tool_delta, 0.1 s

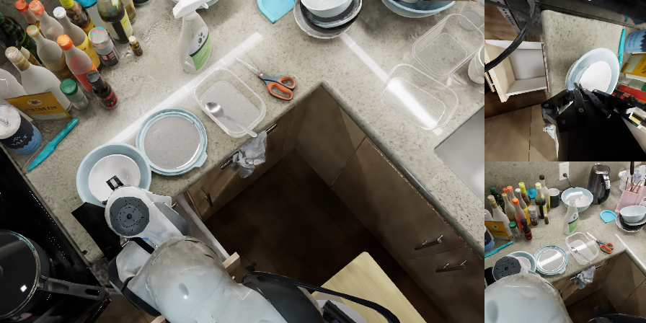R -280 1178 246, -24 93 29, -57 -37 73, 4. Camera 1258, 0 96 28, 100 0 0

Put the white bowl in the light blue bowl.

R500504506500499500497
